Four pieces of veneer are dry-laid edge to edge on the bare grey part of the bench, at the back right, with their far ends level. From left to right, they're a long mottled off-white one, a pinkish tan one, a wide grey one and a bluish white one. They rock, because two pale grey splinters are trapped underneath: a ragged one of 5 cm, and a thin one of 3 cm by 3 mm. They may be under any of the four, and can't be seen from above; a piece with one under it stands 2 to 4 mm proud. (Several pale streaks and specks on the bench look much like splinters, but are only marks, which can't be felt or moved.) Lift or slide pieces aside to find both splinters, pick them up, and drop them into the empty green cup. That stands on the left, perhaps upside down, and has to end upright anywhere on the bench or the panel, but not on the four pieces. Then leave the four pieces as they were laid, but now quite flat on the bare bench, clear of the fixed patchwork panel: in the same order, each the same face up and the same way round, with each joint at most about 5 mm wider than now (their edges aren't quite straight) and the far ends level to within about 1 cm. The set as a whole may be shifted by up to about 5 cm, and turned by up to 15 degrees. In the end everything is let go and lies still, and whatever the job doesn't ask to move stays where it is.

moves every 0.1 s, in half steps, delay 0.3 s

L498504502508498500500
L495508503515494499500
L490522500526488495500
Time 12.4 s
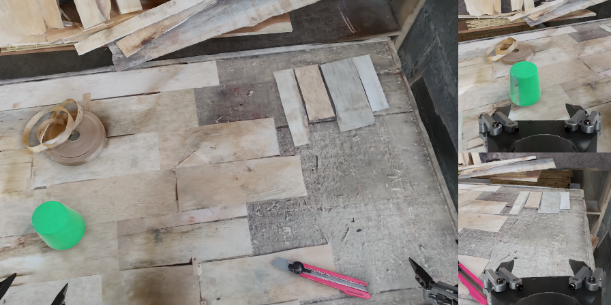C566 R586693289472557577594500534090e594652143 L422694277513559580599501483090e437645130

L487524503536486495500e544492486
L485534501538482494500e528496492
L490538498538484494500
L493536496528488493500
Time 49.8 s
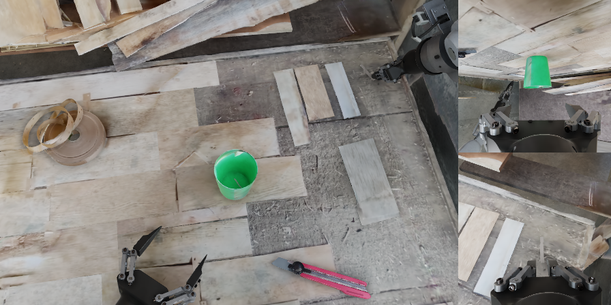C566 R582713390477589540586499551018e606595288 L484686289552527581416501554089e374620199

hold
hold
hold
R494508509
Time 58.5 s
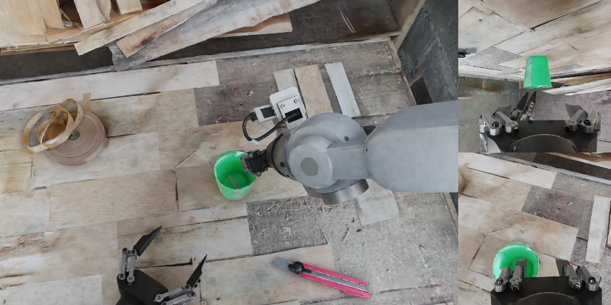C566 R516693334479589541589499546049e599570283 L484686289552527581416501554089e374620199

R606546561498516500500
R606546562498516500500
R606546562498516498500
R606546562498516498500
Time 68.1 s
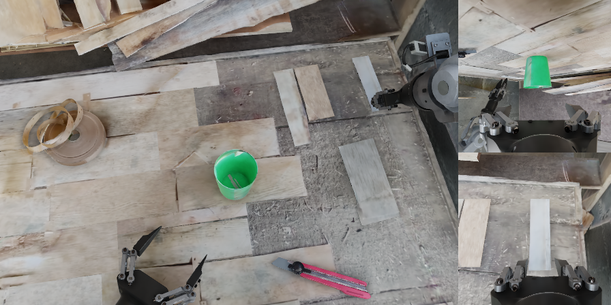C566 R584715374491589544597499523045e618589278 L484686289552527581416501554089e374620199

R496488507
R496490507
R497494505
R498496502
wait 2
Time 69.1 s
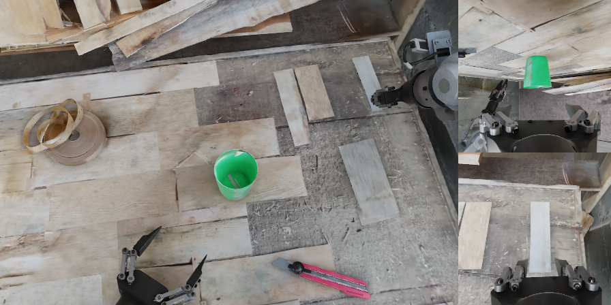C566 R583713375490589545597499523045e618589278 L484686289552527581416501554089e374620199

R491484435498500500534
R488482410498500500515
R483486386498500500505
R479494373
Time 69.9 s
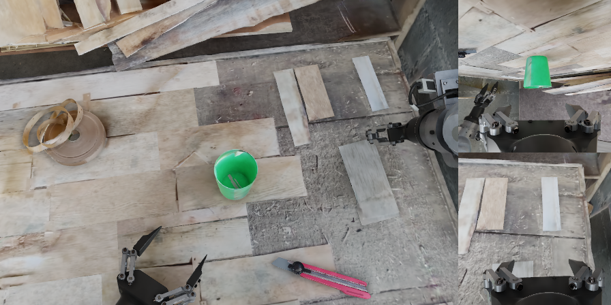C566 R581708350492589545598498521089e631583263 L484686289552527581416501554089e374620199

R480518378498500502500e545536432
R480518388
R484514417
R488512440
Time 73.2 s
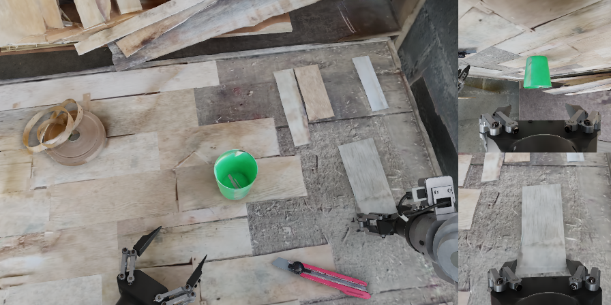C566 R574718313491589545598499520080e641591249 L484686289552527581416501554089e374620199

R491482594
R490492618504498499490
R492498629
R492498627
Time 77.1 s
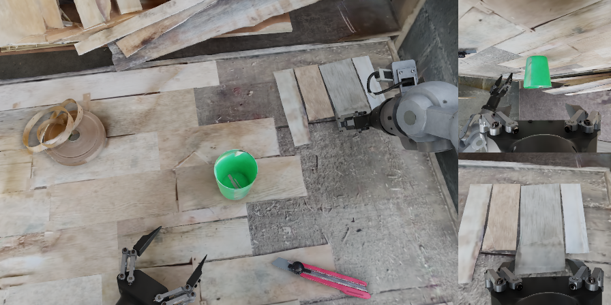C566 R570719365491589545597499522087e619592278 L484686289552527581416501554089e374620199

hold
R498484498
R498466498
R500444492
R502428490
R506436452
R510448420
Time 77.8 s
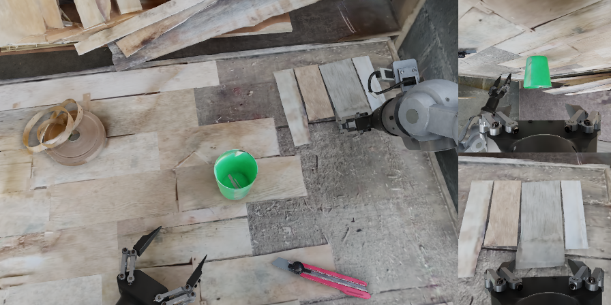C566 R570716362491590543597498523087e620590276 L484686289552527581416501554089e374620199

R510460402
R507460407
R502466433
R499474455
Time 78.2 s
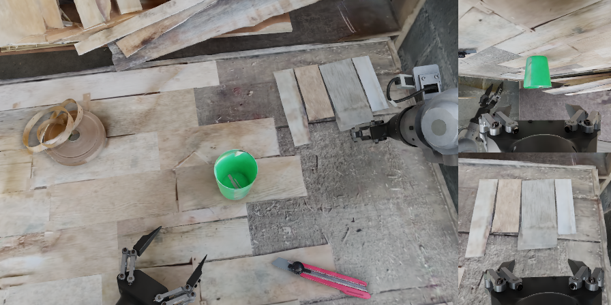C566 R573707350492590544597498522087e629585266 L484686289552527581416501554089e374620199

R497482483
R498488500
R498488510
R498488510
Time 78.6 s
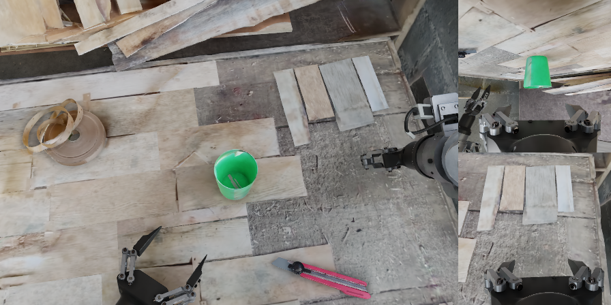C566 R575703336491590543597499523087e637584254 L484686289552527581416501554089e374620199

R498488510
R498490510
R498492508
R499494506
R499496504
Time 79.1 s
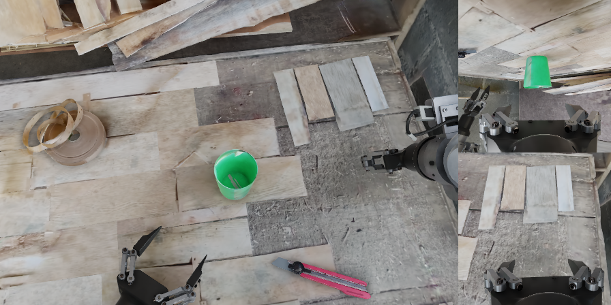C566 R575702336491589544597499523087e637584253 L484686289552527581416501554089e374620199

hold
hold
hold
hold
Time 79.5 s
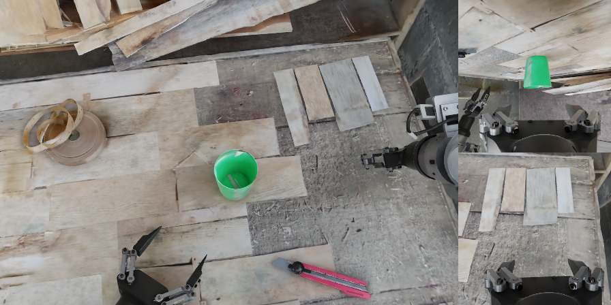C566 R575701337491589544597499523087e638584253 L484686289552527581416501554089e374620199

hold
hold
hold
hold
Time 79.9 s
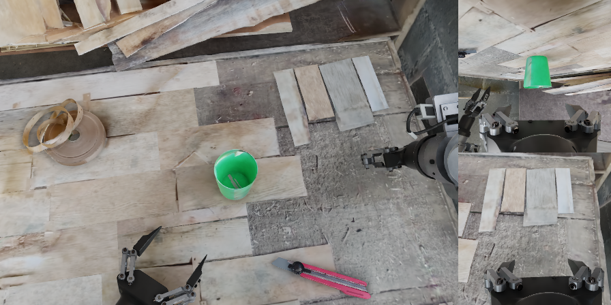C566 R575701337491589545597499523087e638584253 L484686289552527581416501554089e374620199

hold
hold
hold
hold
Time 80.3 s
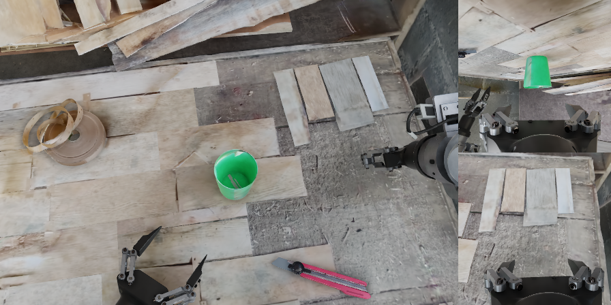C566 R575701337491589545597499523087e638584253 L484686289552527581416501554089e374620199

hold
hold
hold
hold
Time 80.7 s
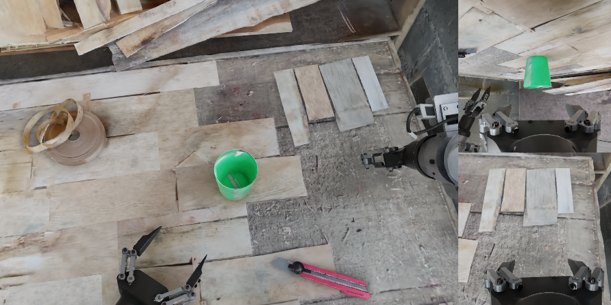C566 R575701337491589545597499523087e638584253 L484686289552527581416501554089e374620199

done
